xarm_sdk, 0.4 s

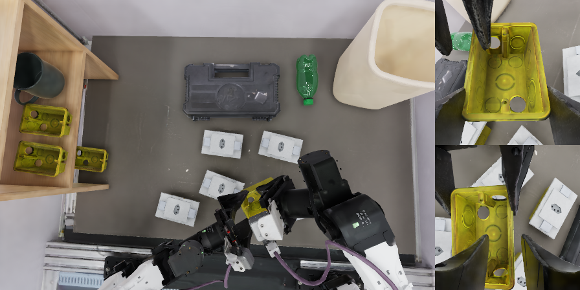R 265 -72 234, -14 74 -66, 85 43 30, 34. L 235 -46 184, 51 -86 -7, -77 -41 -49, 75. Camera 314 -1 861, 11 6 -99, 4 -100 -6
right.set_servo_cartesian([264.6, -71.7, 233.7, 155.5, -43.5, 134.3])
right.set_gripper_position(328)
left.set_servo_cartesian([234.5, -46.5, 183.7, -98.5, -60.2, -142.2])
left.set_gripper_position(722)

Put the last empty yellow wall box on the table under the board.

right.set_servo_cartesian([259.6, -68.8, 233.7, 154.9, -44.7, 134.8])
right.set_gripper_position(323)
left.set_servo_cartesian([234.3, -46.5, 183.9, -98.4, -60.1, -142.2])
left.set_gripper_position(327)
